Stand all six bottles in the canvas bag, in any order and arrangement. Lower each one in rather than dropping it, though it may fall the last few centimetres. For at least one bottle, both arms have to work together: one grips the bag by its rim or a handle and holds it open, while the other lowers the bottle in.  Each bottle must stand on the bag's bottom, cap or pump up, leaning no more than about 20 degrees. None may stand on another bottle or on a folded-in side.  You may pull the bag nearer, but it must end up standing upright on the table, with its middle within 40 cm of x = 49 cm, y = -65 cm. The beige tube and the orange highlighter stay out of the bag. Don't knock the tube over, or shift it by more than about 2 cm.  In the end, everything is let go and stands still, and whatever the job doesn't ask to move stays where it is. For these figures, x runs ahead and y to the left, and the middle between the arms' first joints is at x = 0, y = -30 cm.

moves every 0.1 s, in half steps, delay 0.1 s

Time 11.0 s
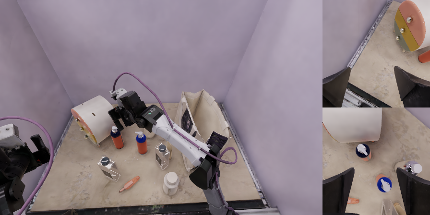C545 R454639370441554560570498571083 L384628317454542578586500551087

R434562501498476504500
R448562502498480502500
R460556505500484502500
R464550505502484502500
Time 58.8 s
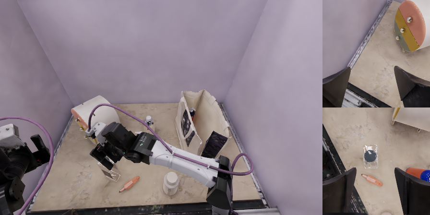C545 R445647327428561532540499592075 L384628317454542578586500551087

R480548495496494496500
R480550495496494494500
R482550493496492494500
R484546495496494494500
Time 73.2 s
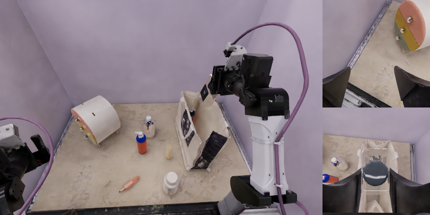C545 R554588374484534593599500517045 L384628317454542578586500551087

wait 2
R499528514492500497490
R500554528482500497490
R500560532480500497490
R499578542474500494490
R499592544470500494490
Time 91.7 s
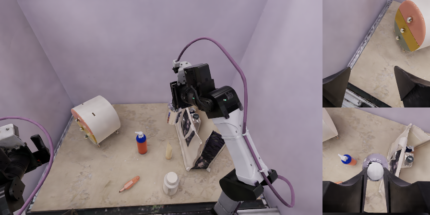C545 R518603366469552580593498537030 L384628317454542578586500551087

R577366465541516521490
R589368462541518521490
R572380469539514519490
R577388465537512517490
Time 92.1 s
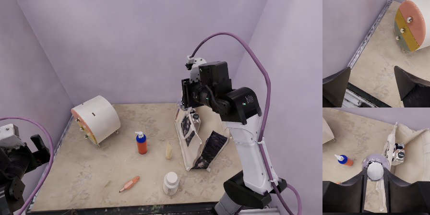C545 R529597362475549584595498530030 L384628317454542578586500551087

R577394465535512515490
R585404468533512512490
R570410473533510510490
R554416472533504508490
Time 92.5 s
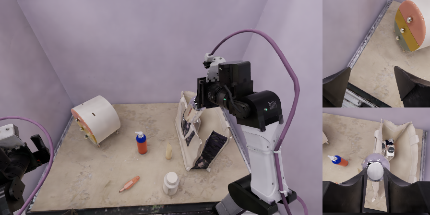C545 R542594358483548586598499520030 L384628317454542578586500551087

R540420475531500508490
R533428482529498508490
R531434490528498506490
R525434494530498506490
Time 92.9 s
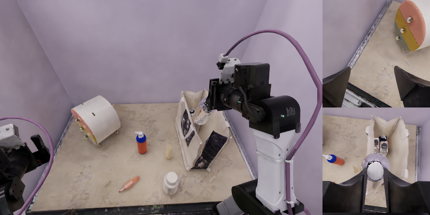C545 R549593355486549586599500517030 L384628317454542578586500551087

R517430493532496506490
R513428491534496506490
R511428493534496504490
R512432495532496504490
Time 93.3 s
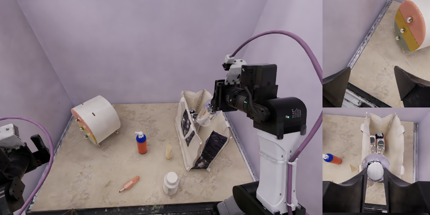C545 R552593354487549586599500515030 L384628317454542578586500551087

R514432499532496502490
R508434501532496502490
R502432502532494502490
R496432502534494502490
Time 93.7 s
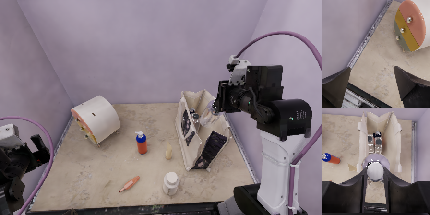C545 R554594353488550586599500514030 L384628317454542578586500551087

R496430504534494504490
R496428504534494504490
R496424506536494505490
R495426508536496505490
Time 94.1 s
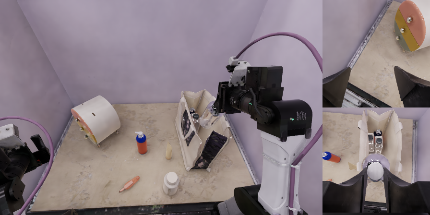C545 R554594352487550585599500515030 L384628317454542578586500551087

R495428510534498502490
R497436516532498502490
R496452522524500502490
R496468526516500503490
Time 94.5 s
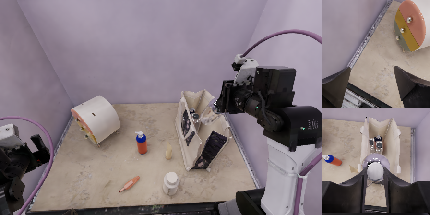C545 R554587350485541590599499516030 L384628317454542578586500551087

R496482524510500503490
R497488520506500502490
R497494516
R499498512
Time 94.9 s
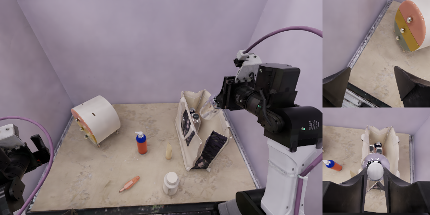C545 R554585352485537592599499517030 L384628317454542578586500551087

R500500504
hold
R502498494
R502498494
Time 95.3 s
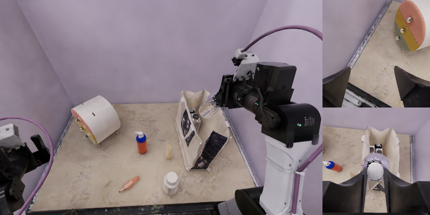C545 R554585354484537592599499517030 L384628317454542578586500551087

R497522512492502499490
R494546532482500497490
R492552533480500497490
R491576547470502496490
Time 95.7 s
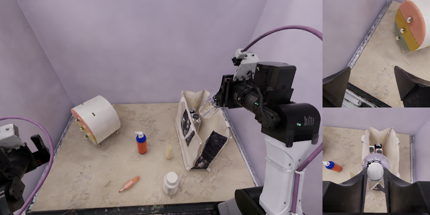C545 R553587356485539591599500517030 L384628317454542578586500551087

R490590551464502493490
R491596547462500493490
R491606541460500493490
R492612531460500493490
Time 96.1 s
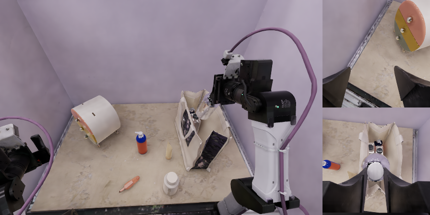C545 R552595365485548587599500517030 L384628317454542578586500551087

R492610522462500493490
R490610521468500496490
R490608525472500496490
R491596519478500496490
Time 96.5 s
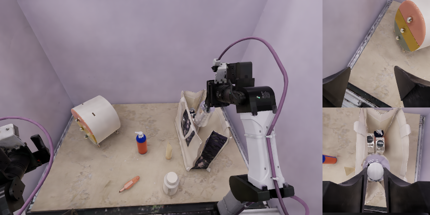C545 R552612371487562577599501517030 L384628317454542578586500551087

R491586509482500499490
R492582505488500499490
R492562495490500499490
R493564489492500499490
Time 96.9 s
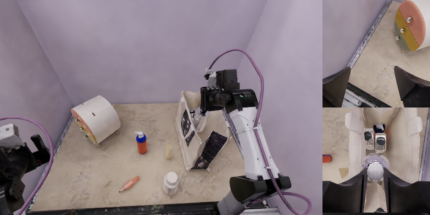C545 R551625376487568572599501517030 L384628317454542578586500551087

R493562487494500500490
R491578489494500502490
R491586489492500501490
R490588493492500501490
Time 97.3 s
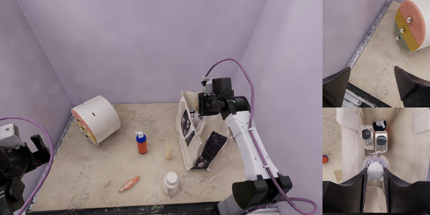C545 R551635377487569572599501517030 L384628317454542578586500551087

R488584495494500504490
R488580495494500504490
R486576493496500506490
R486572493496500506490
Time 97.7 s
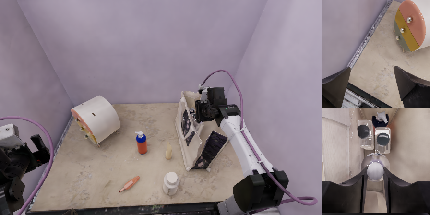C545 R550647380487570570599502516030 L384628317454542578586500551087

R484570493498500506490
R486546493
R486542493
R487540491498500506490
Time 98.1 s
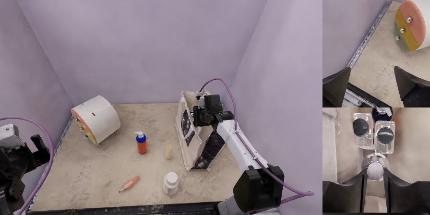C545 R549657381486570570599503516030 L384628317454542578586500551087

R487540489
R489542487
R489536487498500500490
R489538485
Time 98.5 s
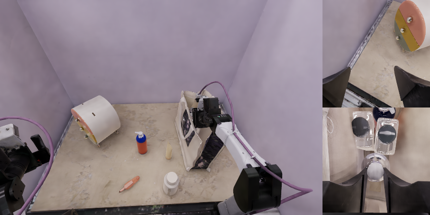C545 R549662381485570570599505516030 L384628317454542578586500551087

R489534485
R489528485
R491526485496500498490
R491528483
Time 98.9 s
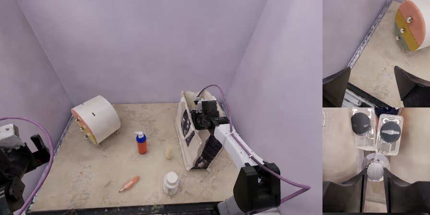C545 R548665381484569570598505517030 L384628317454542578586500551087

R491528483496502496490
R493526483496502496490
R497522484496502496490
R499518484496504496490
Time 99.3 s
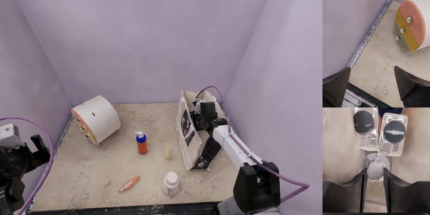C545 R546667381484569571598505518030 L384628317454542578586500551087

R501516484494504496490
R501516484494504496490
R501516484494504498490
R503514484494502498490
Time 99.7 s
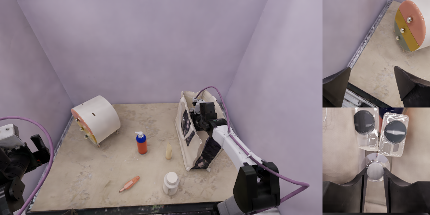C545 R546667381484569571598504518030 L384628317454542578586500551087

R503512484
R503510486
R503510486494502498490
R503510486494502498490
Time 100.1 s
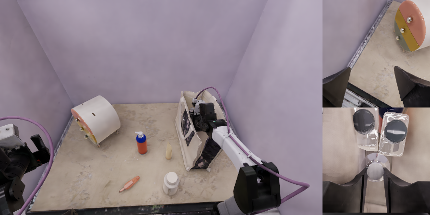C545 R546667381485569571598504517030 L384628317454542578586500551087

R503510486494500498490
R503510488
R503510490494500500490
R503510490
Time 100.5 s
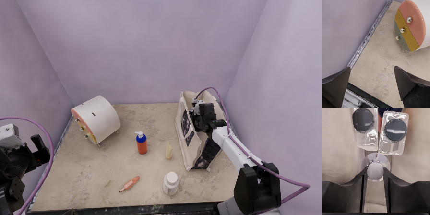C545 R546667380486569571599503517030 L384628317454542578586500551087

R503510490
R503510490
R503510490
R503510492
R503510492
R501508492
R501508492
R501508492
R500508494
R500508494
R498508494
R500508494496498500514
R498508494496498500510
R500508494496498500510
R498506498
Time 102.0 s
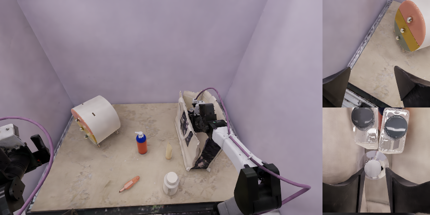C545 R546668379486570570599503517040 L384628317454542578586500551087

R500502504
R498500506
R500478504
R500456500
R502428498
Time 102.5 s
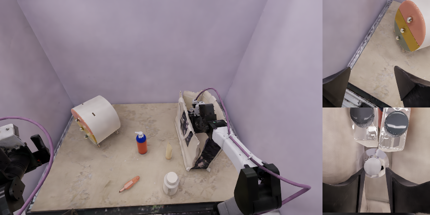C545 R546668378486572568599503516040 L384628317454542578586500551087

R504398498
R512374495506500500500
R519364483
R522358474502500498500
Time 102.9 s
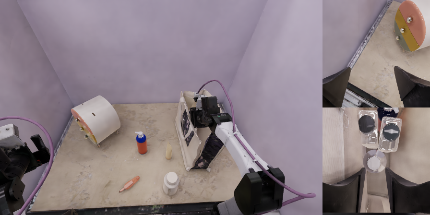C545 R547651379486569571599504516040 L384628317454542578586500551087

R519360463500500496500
R505368452496494494509
R496380446493492491509
R479424436485486491516
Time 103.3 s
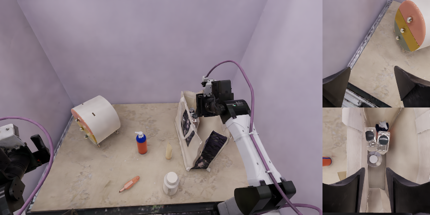C545 R549624374486563576599502516048 L384628317454542578586500551087

R463464427479480490510
R450490418473476488507
R464504441479482490500
R462506445483482491510
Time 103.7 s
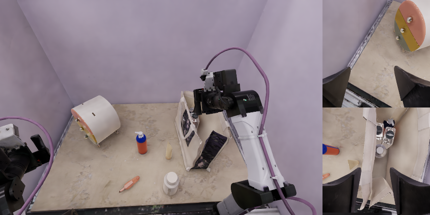C545 R542616364479568570596501527057 L384628317454542578586500551087

R460516441483480491509
R447510430485474491507
R460500447491480491500
R464500445495480492510
